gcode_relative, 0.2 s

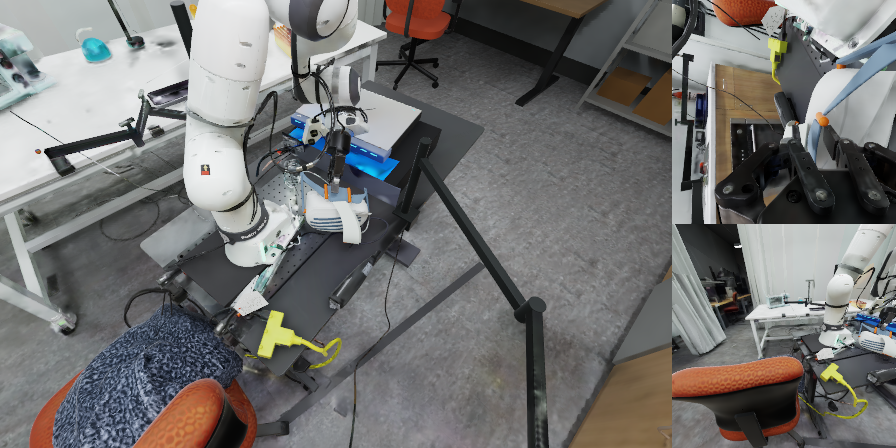R 249 -108 139, -74 -46 -48, 27 45 -85, 32. Camera -241 -487 810, 48 36 -80, 61 -79 1

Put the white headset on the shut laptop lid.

G91 G1 X0.1 Y0.6 Z0.1 A0.1 B-0.3 C0.1 S0.2
